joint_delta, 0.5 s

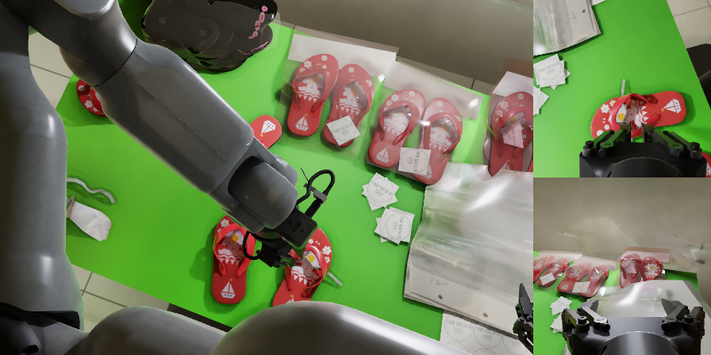R joints 45 -63 -107 138 41 -19 -18, 300 -332 231, 80 22 -56, 26 -97 -1, 89. L joints 146 67 -69 -117 -60 30 3, 234 18 72, -9 -30 -95, -96 28 1, 17. Camera 101 22 1100, 23 9 -97, 35 -94 0

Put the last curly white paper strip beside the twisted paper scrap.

L532609460569453513497501
